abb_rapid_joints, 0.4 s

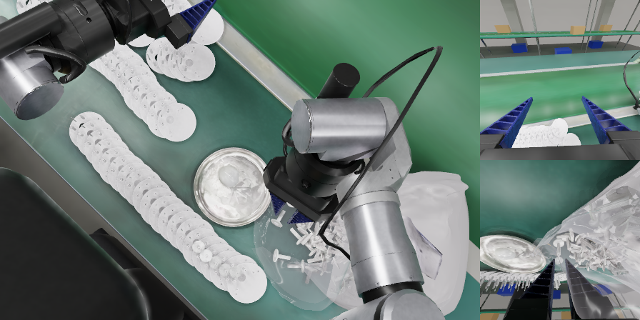R joints -65 -27 66 -66 -78 92 -48, 297 -112 27, -32 -5 -95, 15 -99 0, 23. L joints 12 10 0 -133 16 40 95, 440 217 217, 95 -14 -28, -15 -99 0, 103. Camera 203 -99 1002, 11 10 -99, 68 -73 0
T_ROB_R: MoveAbsJ [-65.4,-27.0,66.0,-66.0,-77.9,91.6,-47.7], vmax, fine, tool0;
T_ROB_R: g_MoveTo 22.7;
T_ROB_L: MoveAbsJ [11.6,10.2,-0.3,-133.2,16.0,40.0,94.6], vmax, fine, tool0;
T_ROB_L: g_MoveTo 103.4;

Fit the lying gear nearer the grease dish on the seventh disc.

T_ROB_R: MoveAbsJ [-66.1,-26.0,69.4,-63.4,-79.6,88.6,-48.5], vmax, fine, tool0;
T_ROB_R: g_MoveTo 11.1;
